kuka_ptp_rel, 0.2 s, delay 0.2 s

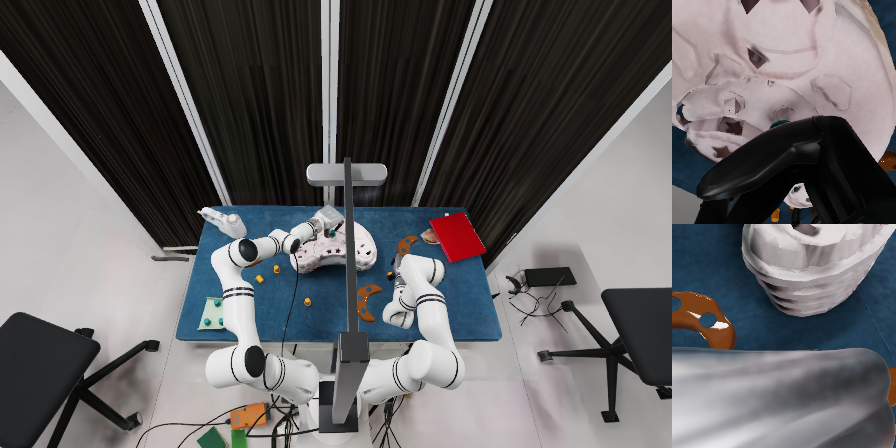R joints 81 -97 -20 -98 11 85 6, 446 -209 63, 30 50 -81, 93 -34 13, 44, tips -16 90 123, -29 126 143, -35 81 101, -52 80 94, -58 82 63. L joints -86 -79 -7 -65 40 13 23, 550 18 159, -10 -20 -97, 76 -65 5, 17, tips 8 94 118, 24 110 143, 29 81 92, 42 77 76, 60 72 74. Camera -174 23 1278, 56 -1 -83, 1 -100 2

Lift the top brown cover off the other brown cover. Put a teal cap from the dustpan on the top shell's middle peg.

R: PTP_REL {A1 -1.09, A2 -1.41, A3 -0.79, A4 2.30, A5 -1.25, A6 -0.10, A7 0.52}
R: GRIP(40.9)
L: GRIP(0.0)
